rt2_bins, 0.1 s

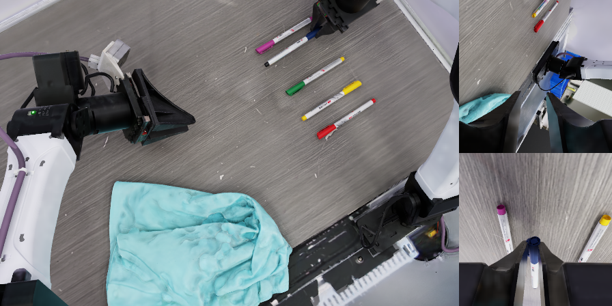R 386 -361 42, 12 0 -99, -99 -4 -12, 13. L 339 -26 134, -16 -86 -49, -5 -49 87, 29. Camera 146 0 759, 16 -10 -98, -53 -85 0

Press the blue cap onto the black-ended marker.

0 128 128 126 128 130 128 255 128 128 130 127 127 128 169
